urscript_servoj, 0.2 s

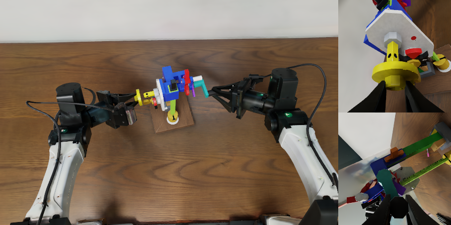R joints 1 86 60 -9 -54 81, 388 -106 249, 46 82 -35, -47 -11 -88, 16. L joints 3 81 54 -8 55 78, 374 137 242, 52 -78 -34, -70 -16 -70, 20. Camera 50 42 932, 38 -1 -93, -3 -100 0
servoj([0.0227, 1.5074, 1.0483, -0.1654, -0.9466, 1.4082]) # right
rq_move(209) # right
servoj([0.0506, 1.4208, 0.9344, -0.1440, 0.9588, 1.3646]) # left
rq_move(197) # left

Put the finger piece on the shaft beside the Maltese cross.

rq_move(255) # right
servoj([0.0360, 1.4218, 0.9337, -0.1145, 0.9394, 1.3475]) # left
rq_move(255) # left
